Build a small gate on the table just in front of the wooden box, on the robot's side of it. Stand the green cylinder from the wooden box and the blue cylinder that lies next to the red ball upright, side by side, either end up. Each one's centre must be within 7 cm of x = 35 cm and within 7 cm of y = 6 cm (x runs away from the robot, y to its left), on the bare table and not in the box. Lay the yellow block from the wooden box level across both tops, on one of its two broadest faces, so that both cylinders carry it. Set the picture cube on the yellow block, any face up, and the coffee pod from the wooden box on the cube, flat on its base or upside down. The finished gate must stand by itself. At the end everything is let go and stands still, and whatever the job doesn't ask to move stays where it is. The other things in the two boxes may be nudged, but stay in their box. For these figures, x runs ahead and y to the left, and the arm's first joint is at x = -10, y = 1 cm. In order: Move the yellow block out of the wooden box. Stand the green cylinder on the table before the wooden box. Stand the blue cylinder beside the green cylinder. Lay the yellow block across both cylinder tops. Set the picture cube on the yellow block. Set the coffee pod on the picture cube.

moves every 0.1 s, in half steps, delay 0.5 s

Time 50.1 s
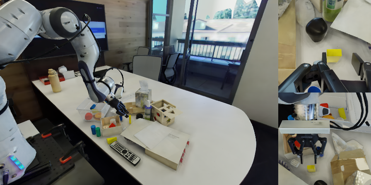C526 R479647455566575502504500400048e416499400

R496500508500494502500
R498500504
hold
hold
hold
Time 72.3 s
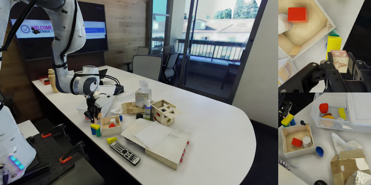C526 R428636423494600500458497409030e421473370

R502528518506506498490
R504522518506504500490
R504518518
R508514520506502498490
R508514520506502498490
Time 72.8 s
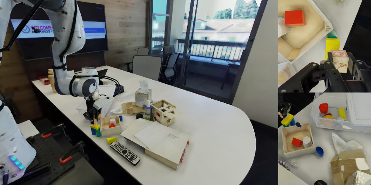C526 R428638422495600500455498411030e420474372

R508514520
R506514516
R504510514
R504508510
R502502506
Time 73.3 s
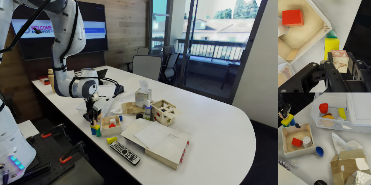C526 R428639422495600501454498411030e421475374

hold
hold
R500496498
R500496496
R500496496
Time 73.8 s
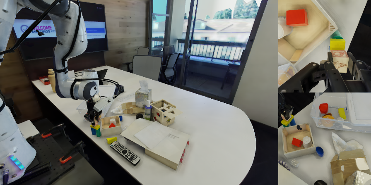C526 R429641424495600503454500411030e421477375

R500496496
R500496498
R500496498
R500496498
R500502498
R502506498
R500508496
R498510496
R496508496
R494508496
R492508496500502500517
R492508496500502500517
R492506498498500500517
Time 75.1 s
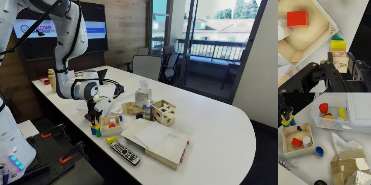C526 R429641424496600502454500411030e421477376

R492506498500500502510
R494504498
R496504498
R496476492500504502500
R496448488502508502500
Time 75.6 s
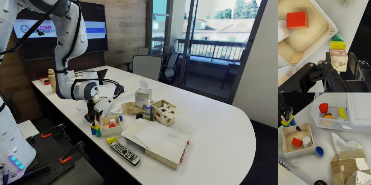C526 R429642424496600502454500411045e421477376

R508430500506522504500
R522418510510536506500
R536434520510546506508
R540452526510550508508
R538478532508550510506
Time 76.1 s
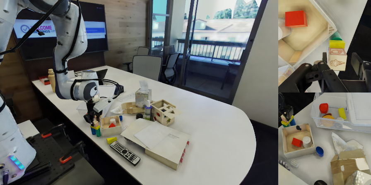C526 R428641424495600503453500412047e421476375

R536494542510552510500
R538506548514552510500
R536518552516552512500
R534526552518552514500
R536532552518554514500
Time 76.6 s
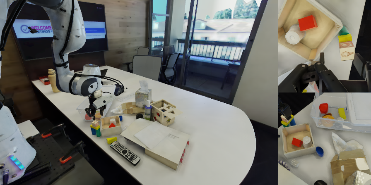C526 R433632428494599512434505425055e423473367

R536534552518554514500
R536536552518554514500
R536536552516552512500
R534536550514548512500
R528532544512538510500
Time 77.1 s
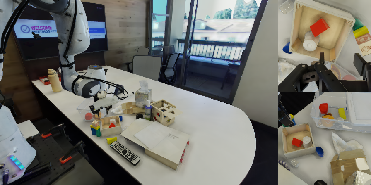C526 R440633434495597522413506451055e427476367

R522530538510530508500
R518526532510526506500
R516524528508522504500
R514522526506518504500
R512520526506516504500
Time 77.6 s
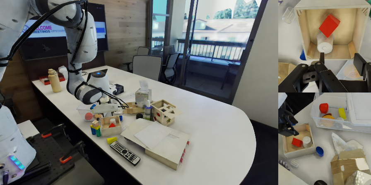C526 R447639441498594533401503484055e435485370

R512518526506516504500
R512518524506516504500
R510514522504512502500
R506510518502508502500
R504504516
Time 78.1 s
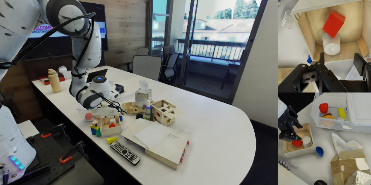C526 R449643444500593537400501496055e439491372

R504502516
R504500514
R504500514
R502502512
R500502508
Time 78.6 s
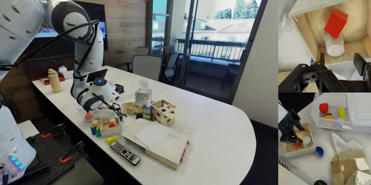C526 R450645445501592539400500502055e440494373

hold
hold
R502502496
hold
hold
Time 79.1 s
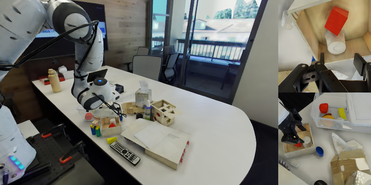C526 R451645447501592539400500504055e440494374

hold
hold
hold
hold
hold
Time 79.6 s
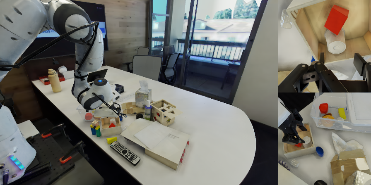C526 R451645448501592539400500504055e440495374

R502518500
R502532502
R502536504
R504540504
R504538506
R506534508
R506528508
R506526510
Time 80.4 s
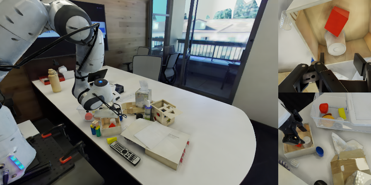C526 R450648447500592539400499503055e441497374

R504524510
R504522510
R504522510
R504516510
R504510508502500494500
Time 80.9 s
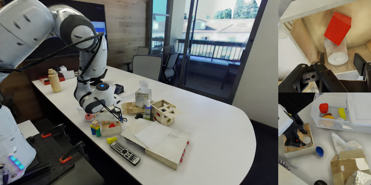C526 R451653447499592539400498504055e443502375

R504506506502500494500
R506502506502500494500
R506500504502500494500
R506500504502500494500
R502502504
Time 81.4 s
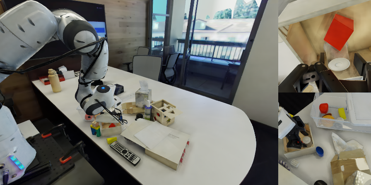C526 R450656448499592538400497503055e444505376

hold
hold
hold
hold
hold
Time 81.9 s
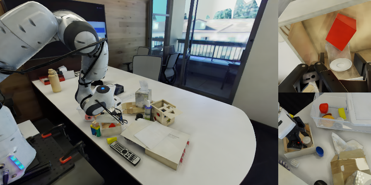C526 R451657448501592539400499503055e444505377

hold
hold
hold
hold
hold
R500498498500500500460
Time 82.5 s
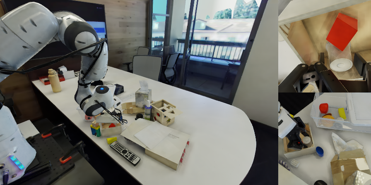C526 R451657449501592539400500503055e443506378

R500498498500500500460
R500498498500500500460
R500498498500500500460
R500498498500500500460
R500498498500500500460
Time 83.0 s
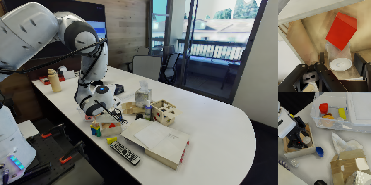C526 R451657449501592539400500504052e443506378

R500498498500500500460
hold
hold
hold
hold
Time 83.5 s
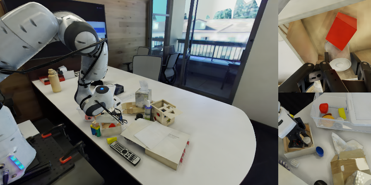C526 R451657449501592539400500504041e443504378

R500472490
R498446480
R500406474
R500374470
R476360456498488502490
R451362438496476504490
R425374417492466504490
R413386401492460502490
R413408401492460500490
R417424405492460498490
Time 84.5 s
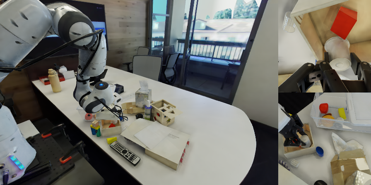C526 R453644447503591542400501503041e442496371

R427440413492462496490
R451460438492472496490
R458490450492474496490
R460512462492474494490
R460522470494472496490
